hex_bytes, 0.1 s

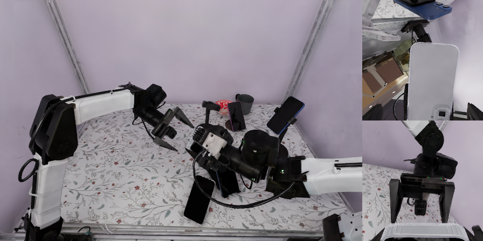R 37 394 382, -75 9 66, 52 -54 66, 76. L -2 441 438, 81 30 -50, 58 -47 67, 94. Camera 668, -1 64 77, 100 2 0

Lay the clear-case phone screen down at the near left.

8008008008008008005C480F80180480080080000F
